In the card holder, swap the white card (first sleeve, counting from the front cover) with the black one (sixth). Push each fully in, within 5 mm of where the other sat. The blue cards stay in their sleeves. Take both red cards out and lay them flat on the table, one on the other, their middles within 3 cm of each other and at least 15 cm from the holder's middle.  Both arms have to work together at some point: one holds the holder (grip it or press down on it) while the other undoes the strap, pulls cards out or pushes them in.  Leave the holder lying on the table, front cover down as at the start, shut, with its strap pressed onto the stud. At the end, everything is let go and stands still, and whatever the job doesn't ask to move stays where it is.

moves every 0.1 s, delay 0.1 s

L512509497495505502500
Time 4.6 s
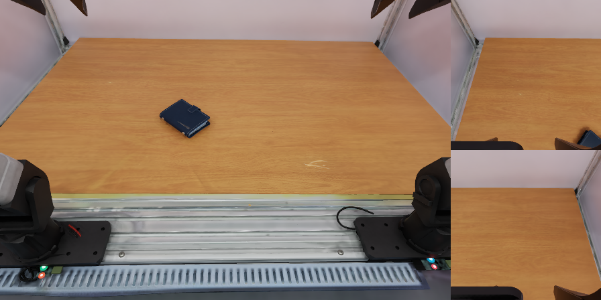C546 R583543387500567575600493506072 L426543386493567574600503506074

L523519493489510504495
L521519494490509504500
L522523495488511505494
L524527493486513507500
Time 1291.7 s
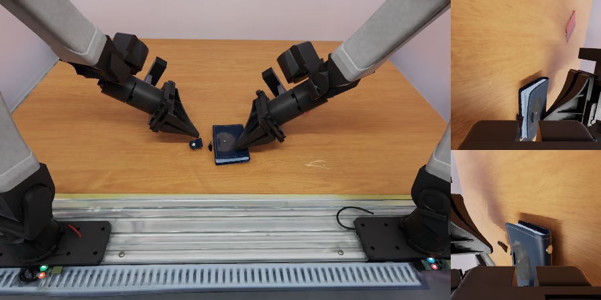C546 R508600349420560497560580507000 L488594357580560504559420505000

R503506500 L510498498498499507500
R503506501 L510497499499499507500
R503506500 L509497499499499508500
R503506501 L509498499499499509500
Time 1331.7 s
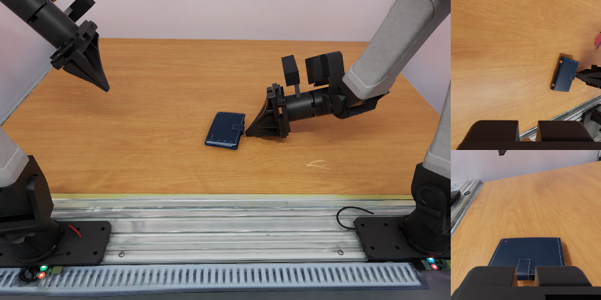C546 R515603368406533505508506600000 L445571363554584501584446507000

R504487502507499501500 L500500500500500500514
R509483501510499500500 L500500500500500500513
R513480499512498499500 L500500500500500500520
R516481499513498498500 L500500500500500500509
R523478498511498495517 L500500500500500500519
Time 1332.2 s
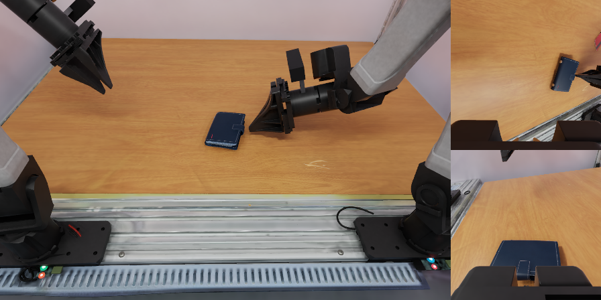C546 R517599368406534507508500600000 L445571363554584501584446507022

R529473496508498493517 L500500500500500500511
R523472501509497495510 L500500500500500500506
R520467509513496497514 L500500500500500500511
R519466511512496497516 L500500500500500500512
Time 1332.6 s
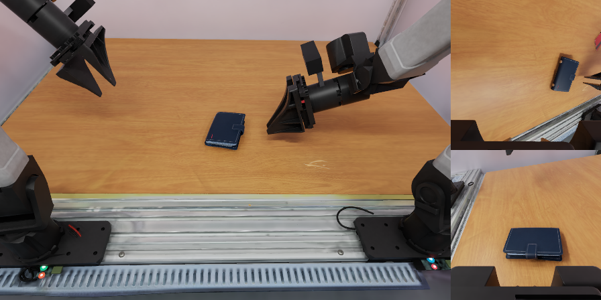C546 R527595364410543506508503600021 L445571363554584501584446507041

R519466510512496497509 L500500500500500500506
R510471512513496500500
R508474511512496500516
R508478506508497499517
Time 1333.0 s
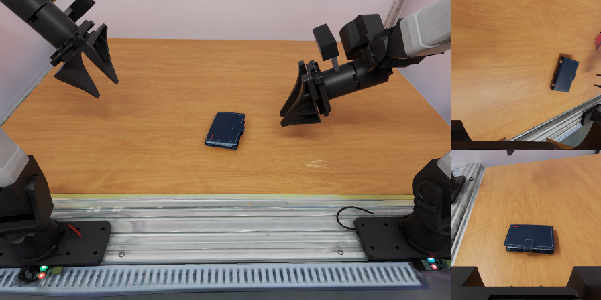C546 R533589365412548507507499600038 L445571363554584501584446507051

R509477506508497499508
R507477509509497500500
R507479509509498500500
R506481507508498500500
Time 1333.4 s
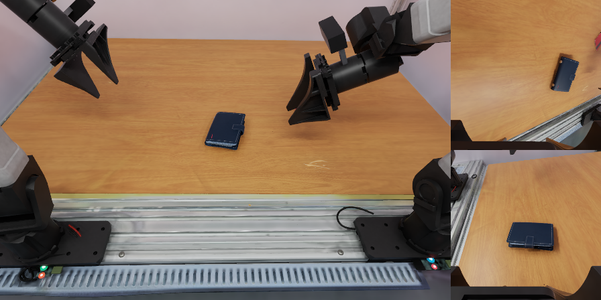C546 R536586365414550506506499600050 L445571363554584501584446507051

R506482506507498500500
R506482507507498500500
R505482508507498500500
R502484508507499500500
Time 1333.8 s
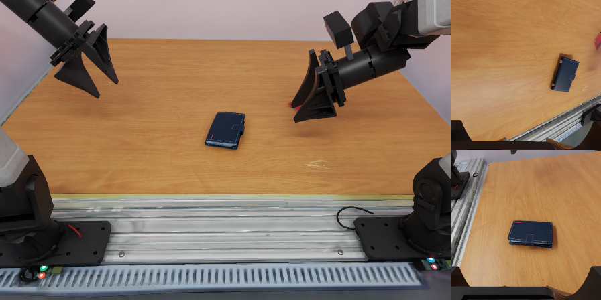C546 R538584364414552505505499600050 L445571363554584501584446507050

R501486507507499501500
R500488506506499501500
R500489506506499501500
R500489505506499501500
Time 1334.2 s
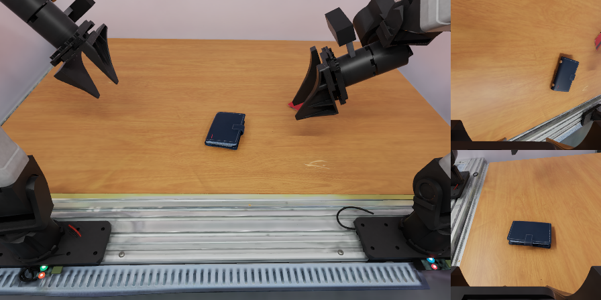C546 R538583365415552505504497600050 L445571363554584501584446507050

R500489505505499501500
R500490505504500501500
R500493503
R500497500
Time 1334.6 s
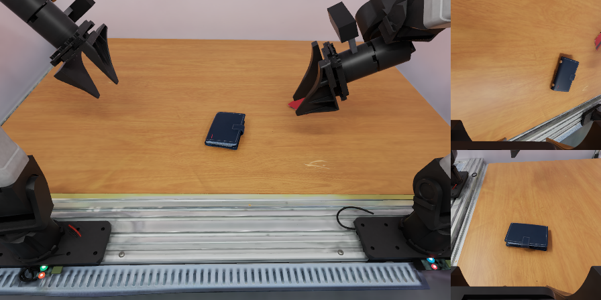C546 R538581366414551507504493600050 L445571363554584501584446507050

hold
hold
hold
hold
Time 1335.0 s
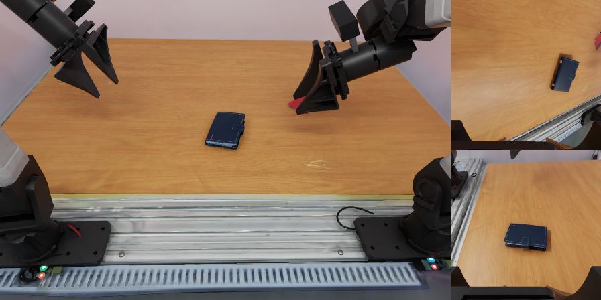C546 R539580366414551508504492600050 L445571363554584501584446507050

hold
hold
hold
hold
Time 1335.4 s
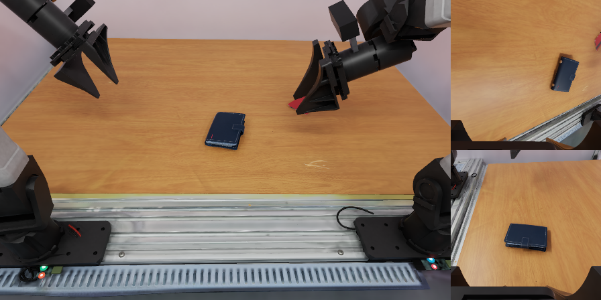C546 R538580366414551508504492600050 L445571363554584501584446507050

hold
hold
hold
hold
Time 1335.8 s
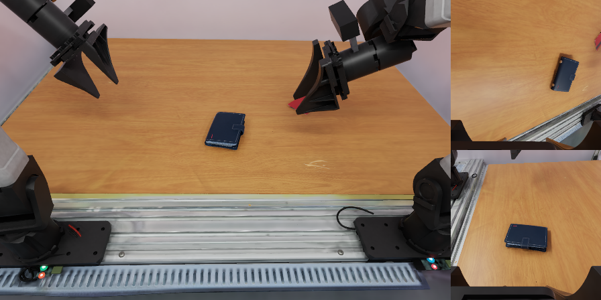C546 R538580366414551508504492600050 L445571363554584501584446507050

done
